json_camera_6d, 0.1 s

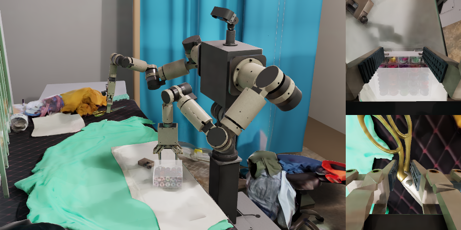R -384 -33 2359, -17 94 30, -22 -33 92, 23. L -20 202 1697, 1 88 47, 100 0 -2, 61. Camera 842, 0 -94 -34
{"right": {"position": [-0.384, -0.033, 2.359], "rotation": [-0.960, -0.087, -0.264, -0.222, -0.333, 0.916], "gripper": 0.023}, "left": {"position": [-0.020, 0.202, 1.697], "rotation": [0.017, -0.473, 0.881, 1.000, 0.004, -0.018], "gripper": 0.061}}

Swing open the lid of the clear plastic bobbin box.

{"right": {"position": [-0.384, -0.033, 2.359], "rotation": [-0.961, -0.088, -0.263, -0.221, -0.332, 0.917], "gripper": 0.000}, "left": {"position": [-0.020, 0.204, 1.688], "rotation": [0.017, -0.205, 0.979, 1.000, 0.003, -0.017], "gripper": 0.060}}
